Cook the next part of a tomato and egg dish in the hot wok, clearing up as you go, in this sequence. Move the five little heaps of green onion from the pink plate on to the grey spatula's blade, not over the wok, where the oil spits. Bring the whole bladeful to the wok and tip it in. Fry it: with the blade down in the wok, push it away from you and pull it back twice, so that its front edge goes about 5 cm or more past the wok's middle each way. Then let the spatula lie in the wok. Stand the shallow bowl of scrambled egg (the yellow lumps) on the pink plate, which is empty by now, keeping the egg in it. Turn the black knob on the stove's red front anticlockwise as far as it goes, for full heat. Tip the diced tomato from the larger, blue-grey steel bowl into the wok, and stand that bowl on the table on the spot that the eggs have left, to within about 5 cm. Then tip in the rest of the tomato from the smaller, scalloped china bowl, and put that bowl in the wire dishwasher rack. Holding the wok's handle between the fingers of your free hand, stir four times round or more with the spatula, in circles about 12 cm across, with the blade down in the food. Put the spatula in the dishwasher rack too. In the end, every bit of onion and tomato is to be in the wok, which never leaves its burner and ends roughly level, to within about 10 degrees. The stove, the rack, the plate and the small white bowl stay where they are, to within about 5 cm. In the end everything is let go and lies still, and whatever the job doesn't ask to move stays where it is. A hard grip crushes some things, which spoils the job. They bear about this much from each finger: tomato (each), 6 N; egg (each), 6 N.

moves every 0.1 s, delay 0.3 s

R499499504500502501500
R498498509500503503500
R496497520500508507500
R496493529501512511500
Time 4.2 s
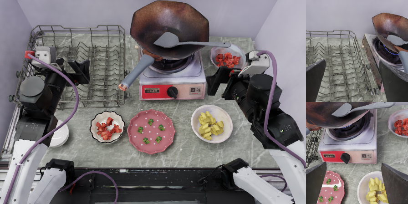C561 R559658361482529594597520513089 L442655372516498599596480483089

R496489537504517516500
R498484540507520520500
R501482537511522523465
R504482533514523525465
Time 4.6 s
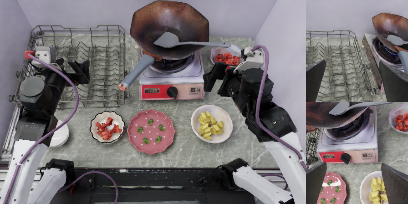C561 R558662366486534593597523506089 L442655372516498599596480483089

R507487529515523525476
R508495528515523525500
R508498526514523525500
R509497525515522525500
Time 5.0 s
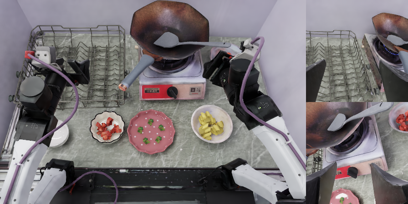C561 R556663377497530595592539490055 L442655372516498599596480483089

R509495524516522525500
R510495523516523525500
R510497522516523525500
R510497520515521523500
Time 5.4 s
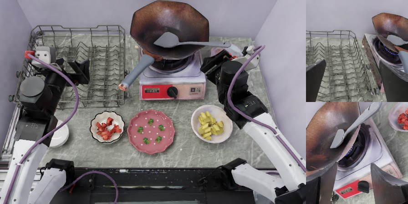C561 R557668384510524597579557477055 L442655372516498599596480483089

R510494515513518519500
R510493512512516516500
R509492509511514515500
R508496508510512513500
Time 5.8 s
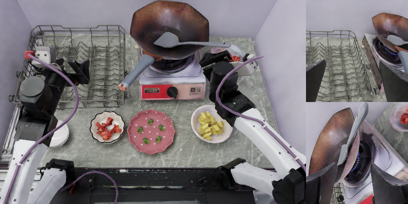C561 R559671390524519595562573470055 L442655372516498599596480483089

R507500507508511511500
R506499505506509508500
R506499505506509508500
R506499505506509508500
